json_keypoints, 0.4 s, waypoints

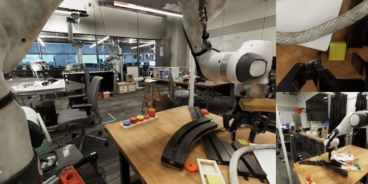R 649 -189 17, 0 0 -100, -61 80 0, 52. Camera 61 -295 305, 63 75 -21, 76 -65 -3
{"arm": {"points": [649.4, -189.4, 136.9, 671.3, -218.3, 16.9, 627.5, -160.6, 16.9]}}

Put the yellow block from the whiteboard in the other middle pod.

{"arm": {"points": [649.3, -189.3, 136.0, 671.6, -218.4, 16.1, 627.5, -160.5, 15.9]}}
